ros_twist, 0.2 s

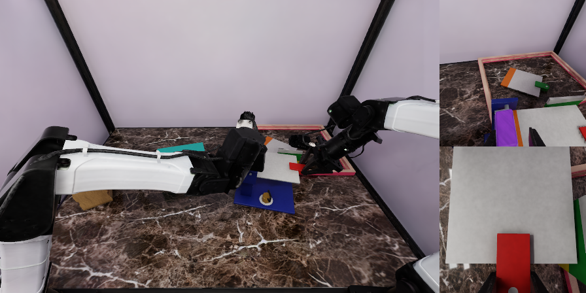R 311 -255 153, 12 51 -85, 98 -22 1, 28. L 334 -89 219, 87 -38 -31, -35 -92 16, 26. Camera -89 1 581, 76 1 -65, 0 -100 -1

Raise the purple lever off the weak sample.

right_twist: {linear: {x: -0.010, y: -0.005, z: 0.001}, angular: {x: -0.02, y: 0.02, z: -0.01}}
right_gripper: {position: 0.000}
left_twist: {linear: {x: 0.002, y: -0.027, z: -0.005}, angular: {x: 0.40, y: -0.13, z: -0.08}}
left_gripper: {position: 0.026}
